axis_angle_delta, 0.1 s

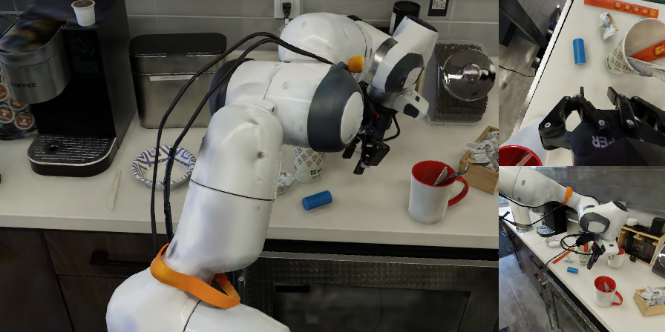R 621 -228 72, -8 30 -95, 90 43 6, 54. Camera -465 -130 901, 78 10 -62, 11 -99 -2

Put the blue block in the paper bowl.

position: -6.4 1.5 1.1; rotation: -0.66 -0.69 0.31 8.1; gripper: 5.4
